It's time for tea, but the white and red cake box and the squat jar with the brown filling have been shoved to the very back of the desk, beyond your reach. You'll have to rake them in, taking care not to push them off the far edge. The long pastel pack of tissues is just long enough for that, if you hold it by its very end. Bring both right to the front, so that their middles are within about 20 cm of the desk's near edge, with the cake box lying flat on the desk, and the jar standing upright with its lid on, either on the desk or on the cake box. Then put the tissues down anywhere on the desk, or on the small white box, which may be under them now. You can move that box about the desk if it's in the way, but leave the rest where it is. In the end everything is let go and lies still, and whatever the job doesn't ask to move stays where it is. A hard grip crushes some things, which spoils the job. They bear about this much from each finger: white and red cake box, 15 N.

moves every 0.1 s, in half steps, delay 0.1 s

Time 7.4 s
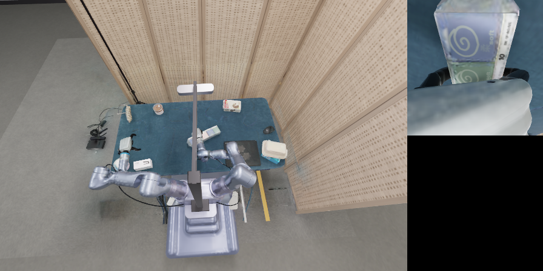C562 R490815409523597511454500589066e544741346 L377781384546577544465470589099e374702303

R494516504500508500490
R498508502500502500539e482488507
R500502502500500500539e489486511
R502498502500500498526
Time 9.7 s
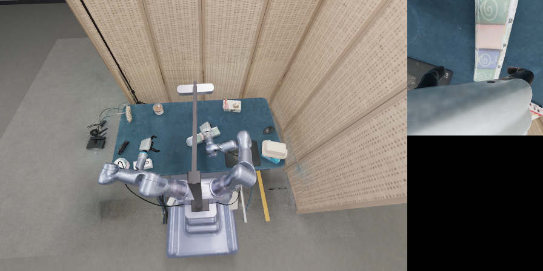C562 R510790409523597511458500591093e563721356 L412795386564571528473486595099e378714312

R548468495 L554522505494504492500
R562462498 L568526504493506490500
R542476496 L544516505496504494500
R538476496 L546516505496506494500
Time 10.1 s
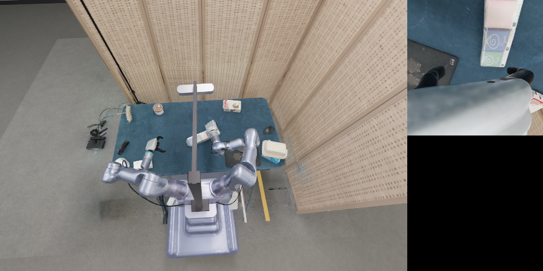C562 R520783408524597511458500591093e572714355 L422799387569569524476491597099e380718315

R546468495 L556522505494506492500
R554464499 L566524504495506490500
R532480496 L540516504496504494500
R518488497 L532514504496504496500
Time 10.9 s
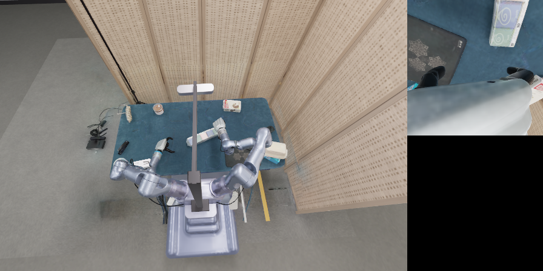C562 R532776407524597511457500590093e584705351 L438806388575564516480498598099e385725319

R506496498 L518506503
R504496498 L514506503498502498500
R506496498 L516506501
R504496498 L514504501498502498500
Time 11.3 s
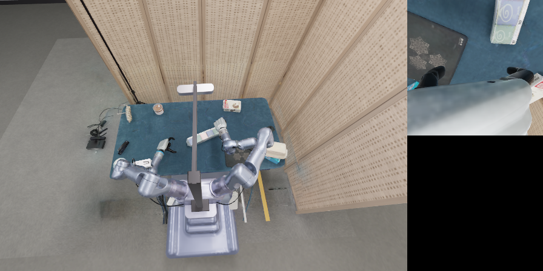C562 R533775407524597511457500590093e585704350 L442807388577563515482499598099e386727320

R504496498 L514504503
L508504502
L504502500
hold
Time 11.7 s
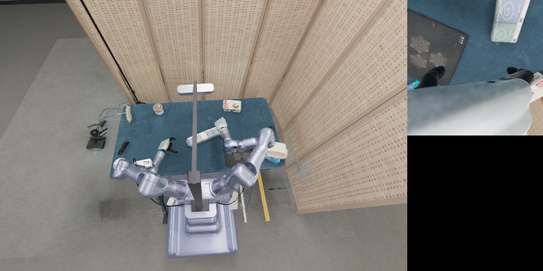C562 R534774407524597511457500590093e586703350 L443808388577562514482500598099e387728321

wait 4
L519506509
L537512518
L557516525
L560520528
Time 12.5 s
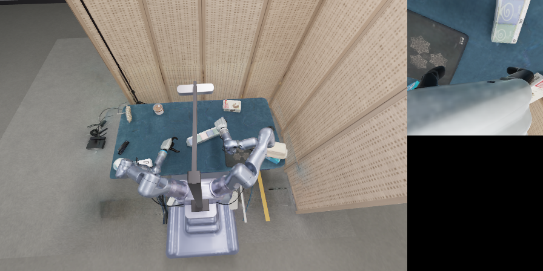C562 R534774407523597511457500590093e586703350 L448810391577563514482500598099e390730323

L543512517
L541512518500502496500
L551518527
L545512517
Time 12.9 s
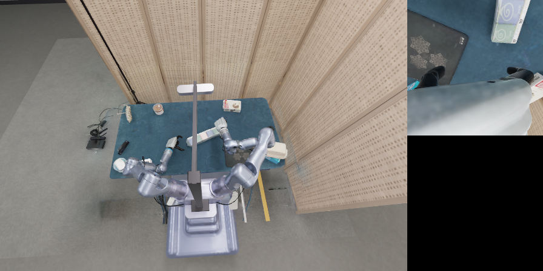C562 R534774407523597511457500590093e586703350 L459814396577562514483500599099e398736327

L543512517
L549518527
L543510515
L531506512
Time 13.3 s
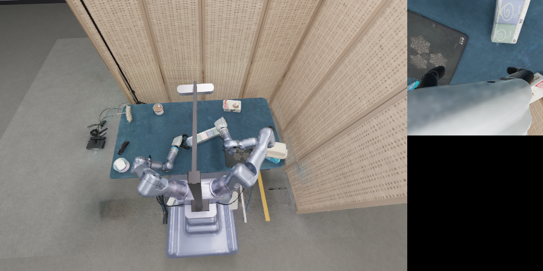C562 R534774407523597511457500590094e586703350 L469816399578561513484500599099e405741330

L529508520
L537504514
L529502510
L512502507500500500460
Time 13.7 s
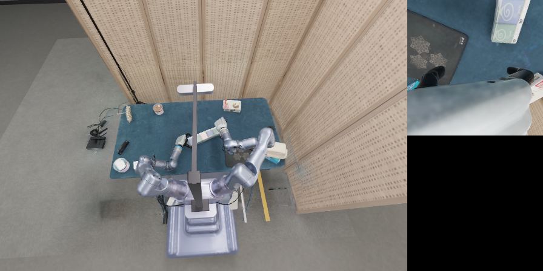C562 R534774407523597511457500590094e586703350 L474817403578561514483500599099e410742332

L506500500500500500460
L502500498500500500460
L502500498498500500460
L502500498498500500460
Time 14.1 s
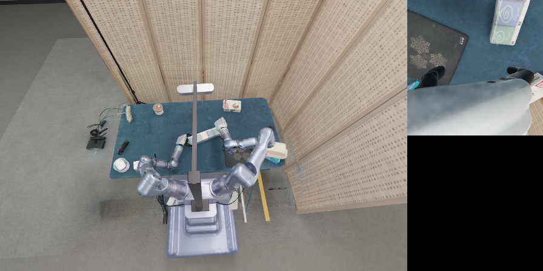C562 R534774407523597511457500590094e586703350 L474817403578562513483500599070e411743332

L502500500500500500460
L506476500503500490490
L508452502503500480490
L506430508506500474490
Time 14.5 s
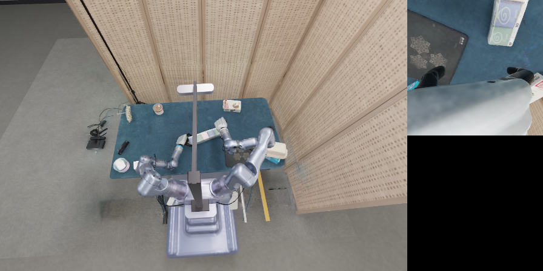C562 R534774407523597511457500590094e586703350 L476813403582555513484501599070e409741332

L503420510508498470490
L505412510508500468490
L503406514508500470490
L491404521507498478490
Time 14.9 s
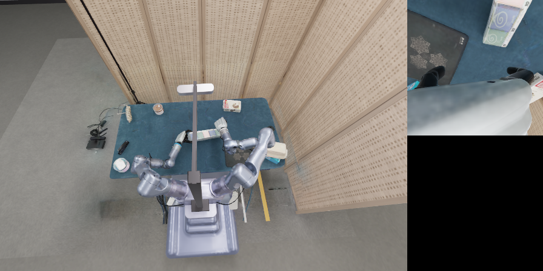C562 R534774407523597511457500590094e586703350 L478796404592535515484501599069e402736331

L483404523507496484490
L466404534506494496490
L454406541506492508490
L443406549505492514490
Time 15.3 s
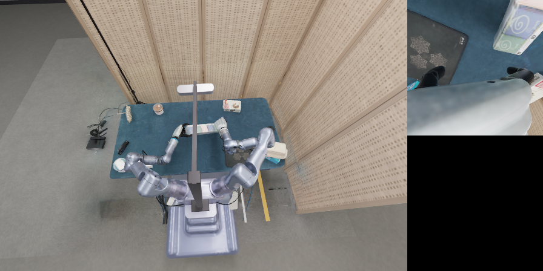C562 R534774407523597511457500590094e586703350 L472777410593532519481497598069e395725333

L441408551505492518490
L437410552505492522490
L439410553505492522490
L435418556505490522490
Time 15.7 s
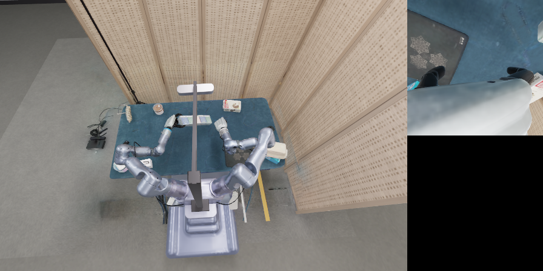C562 R534774407523597511457500590094e586703350 L459760420585546525477491597069e390706336

L433424556505490524490
L439444551505492522490
L445460547505494520490
L450472541503494520490
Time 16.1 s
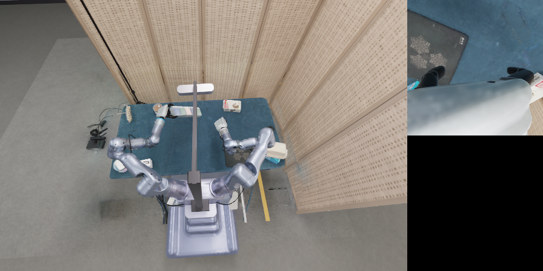C562 R534774407523597511457500590094e586703350 L446749431575559531473484595069e391691337

L466480526503496512490
L466484528503496512490
L454488537503494518490
L439480549505492522490
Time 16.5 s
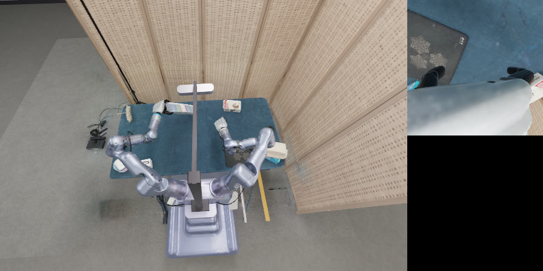C562 R534774407523597511457500590094e586703350 L437746438566566534472479594069e392686337

L462486532503494514490
L466492530503494514490
L454494539503494518490
L441490547505492520490
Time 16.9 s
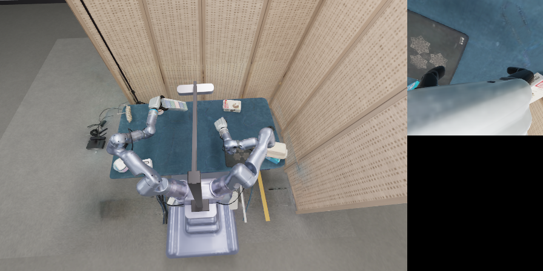C562 R534774407523597511457500590094e586703350 L430745444557573538472475592069e394685339

L462494530503496514490
L466498530503496514490
L454500539503494520490
L443496545505492522490
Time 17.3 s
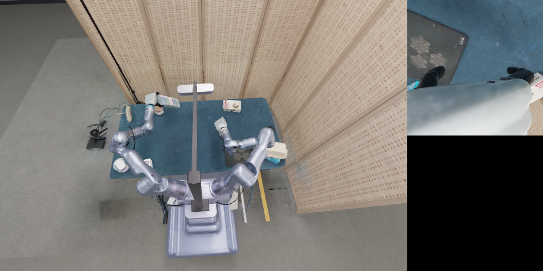C562 R534774407523597511457500590094e586703350 L418744453544579542471468590069e397686342

L464496530503496514490
L466498530503496514490
L454498541503494518490
L445496543505494520490
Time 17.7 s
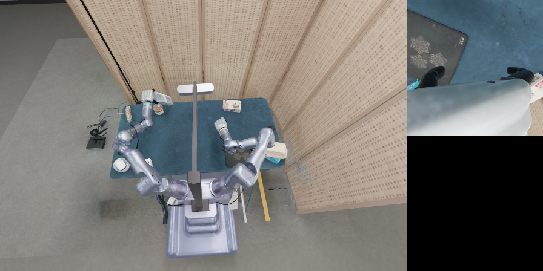C562 R534774407523597511457500590094e586703350 L409745460532583545472463589069e400689345

L464496530503496514490
L473498524501496512490
L472494526503496512490
L473492524503496512490
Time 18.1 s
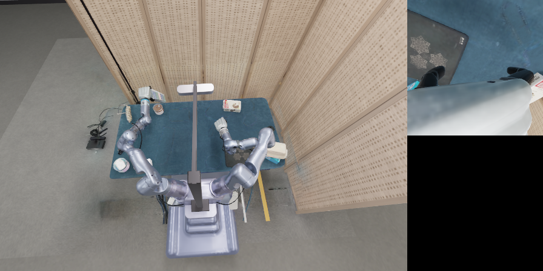C562 R534774407523597511457500590094e586703350 L402745465524585547473460587069e403693347

L479494519501498510490
L485494515502498506490
L485494511502498506490
L489494511
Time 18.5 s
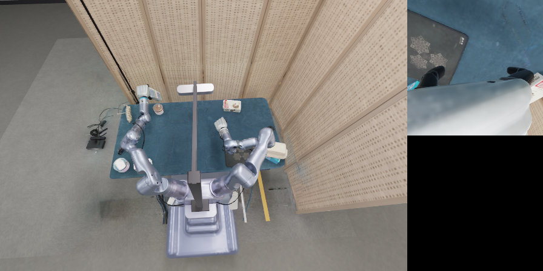C562 R534774407523597511457500590094e586703350 L398745469517586548474457587069e406697349

L489494511502498504490
L487492511504498506490
L489494509504498506490
L492494508
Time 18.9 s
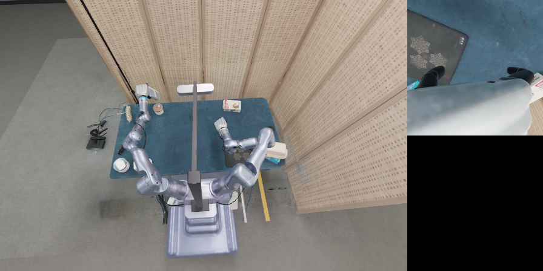C562 R534774407523597511457500590094e586703350 L395744471514586549475455586069e407699350

L496494504
L498492502
L498492502
L498492502
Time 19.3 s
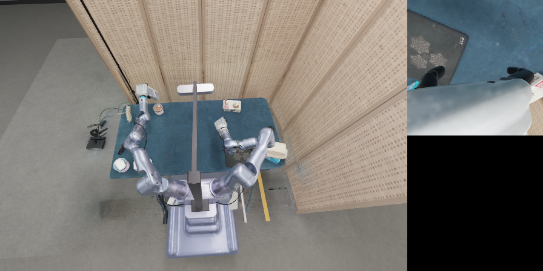C562 R534774407523597511457500590094e586703350 L395744471513586549475455586069e408700350

L498492502
L498492502
L498494502
hold
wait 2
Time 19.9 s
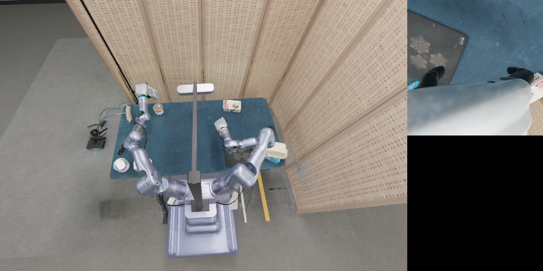C562 R534774407523597511457500590094e586703350 L395744471513586549475455586068e408701351

hold
L496520500498502498490
L490540501
L488558499494502500490
L494560498494502500490
L494550496
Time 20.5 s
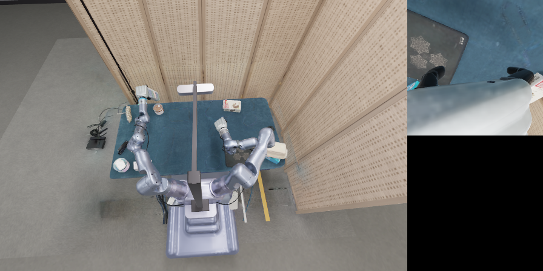C562 R534774407523597511457500590094e586703350 L393751472516586549475456586068e410707351

L496544494
L501532482
L502522470496500500490
L490500467487502485490
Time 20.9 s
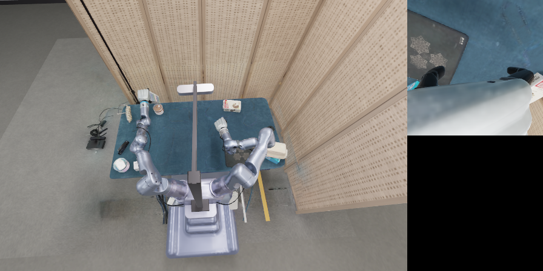C562 R534774407523597511457500590094e586703350 L394758470514587547477457587068e409710350

L480492469477504481490
L473502454477508481490
L473520440481510479490
L472530428487510485490
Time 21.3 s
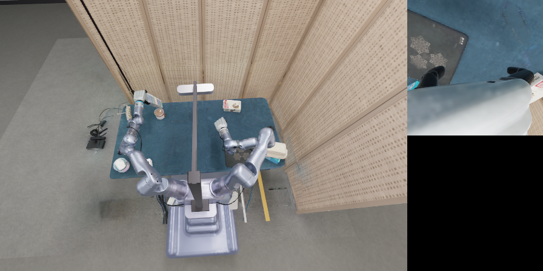C562 R534774407523597511457500590094e586703350 L391757461533588534475473593068e398701343

L474526424493508490490
L480518433497506490490
L480514435497506488490
L482512431497508486490
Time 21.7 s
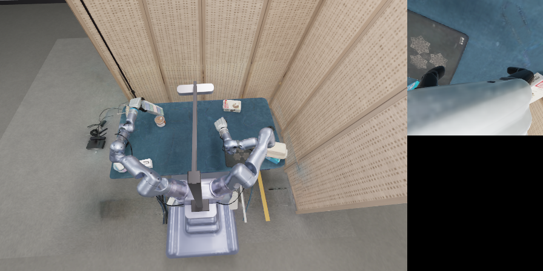C562 R534774407523597511457500590094e586703350 L387760447545584530476479595068e387699333

L480514431496508492490
L482516431497506490490
L484516429497506486490
L482516431497506486490
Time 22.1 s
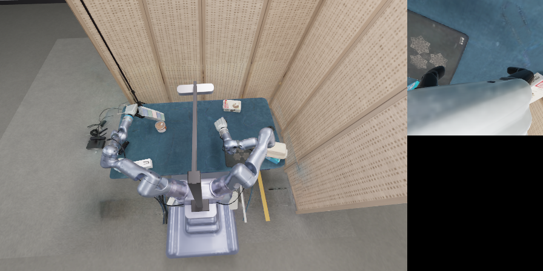C562 R534774407523597511457500590094e586703350 L385762435553581527479482596068e382696326

R498498502498502506500 L482518431497506486490
R498498502495502514500 L486518429497506486490
R500498502495502516500 L486518431497504486490
R500498502495502518500 L488520431497504484490
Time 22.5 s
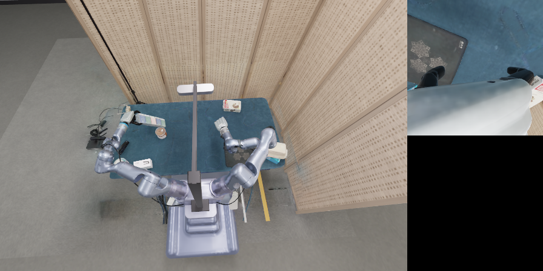C562 R533774407516598508458499591094e589702347 L381764420564573523481486597068e379695319

R496496504493502522500 L488522429497506484490
R498496504493502520500 L488522433497504486490
R498496502493502522500 L494520432497504488490
R496496502490502525500 L500518428497502486490
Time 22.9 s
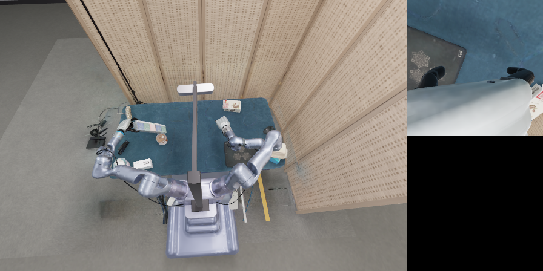C562 R532773407500600503460497591094e594700342 L380767406572566519483489598068e377696314

R500496504493502524500 L500516432497502488490
R498496504493502524500 L506510432494500492490
R496496502490502525500 L512504431494500496490
R496496504493502524500 L510502432494500498490
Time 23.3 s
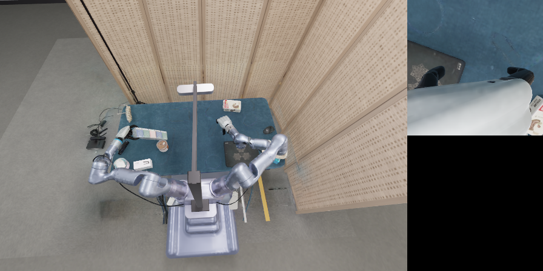C562 R531772408481598497462496592094e599700336 L381769392576563516484493599068e375695307

R496498502490502525500 L510502432494498498490
R496496502490502531500 L512500431494498498490
R498496502493500522500 L507502448
R496496502493500524500e509506482 L502494472
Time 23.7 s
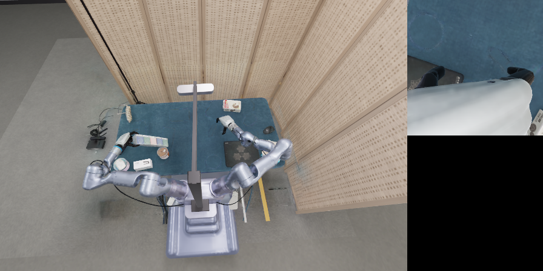C562 R531772409464593491464495593094e603701331 L383769380576563515484496599068e375689301

R490492503488502535500 L503488484498498498490
R500496506488504535500 L508466508498500494490
R494496502488502535500 L510450529498500492490
R494498500493500522500 L509464525
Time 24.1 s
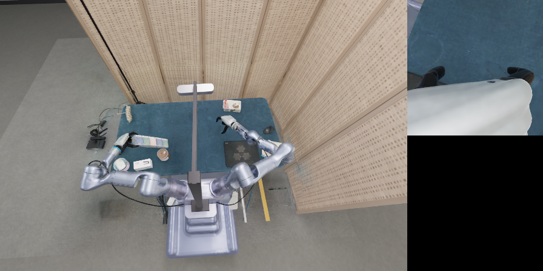C562 R530770409441580485467494594094e604705327 L385763381578561514484498599068e375685301

R496496502495502520500 L531480520499502490490
R492494502493502524500 L555486521497504480490
R498498502490502525500 L565480526499508478490
R494496502492502526500 L563494526499506478490
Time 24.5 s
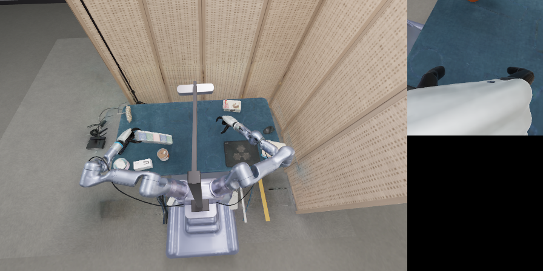C562 R529769410430569482469494595094e605710324 L393758385585552511487500599068e376684304

R496496502493502524500 L567506524499506476490
R494496502491502523500 L571512524498506474490
R498498502495502516500 L545508517499504484490
R496498502495500516500 L543504519499504484490
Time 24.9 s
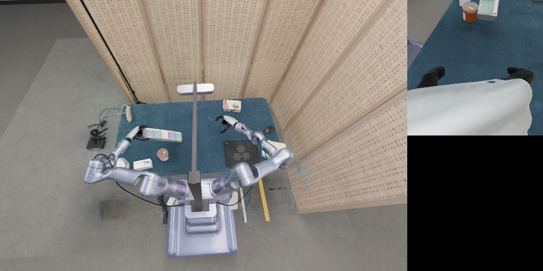C562 R528769410420557480472494596094e604713324 L405759389591540507492502600068e376688308

R496496502493502522500 L557502523499504478490
R496498502493502524500 L573502524499506476490
R494498500495500518500 L549500517499504482490
R498498502495502516500 L549502519499504482490
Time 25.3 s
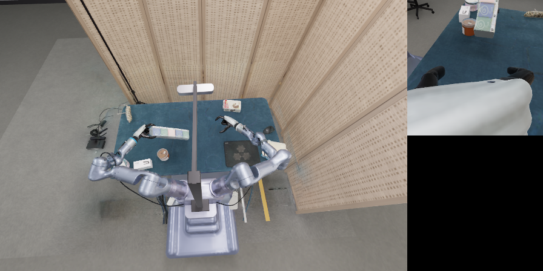C562 R527768410413544478473495596094e603717323 L416760393596527503496503600068e376694312

R496496502493502520500 L559504523499504478490
R494496502491502523500 L573504524500506474490
R496498502493500516500 L547502519499504484490
R494498500495500516500 L549502519499504484490
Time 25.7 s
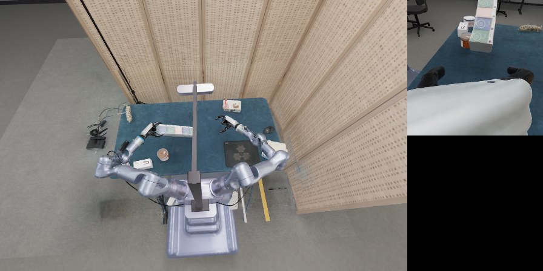C562 R527767411407530477475497597094e601722324 L428761398599513499500504600068e378703318

R494496502495502522500e486528499 L559504523499504478490
R494498502493502524500 L569506522498506474490
R496498500495500516500 L549502517499504482490
R496498500495500514500 L541500516501504486490
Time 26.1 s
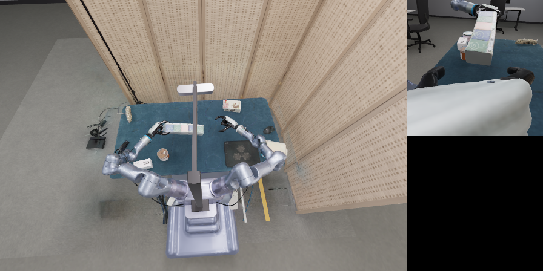C562 R526767411404516478477497597094e599725324 L439762402600499496504505600068e382710323

R494496500495500514500 L537498516501504486490
R496500502495500512500 L537498512499504486490
R496498502497500510500 L529498510499502488490
R496500500498500508500 L524500507501502490490
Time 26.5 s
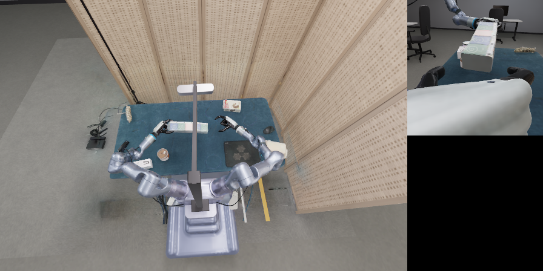C562 R526766411403508478477498597094e598727325 L445762404599492493507504600068e384715326

R496500500498500506500 L520498507500502492490
R496500500500500504500 L518498505500502494490
R496498500500500504500 L518498505498500494490
R498498502498500506500 L516498505498500494490
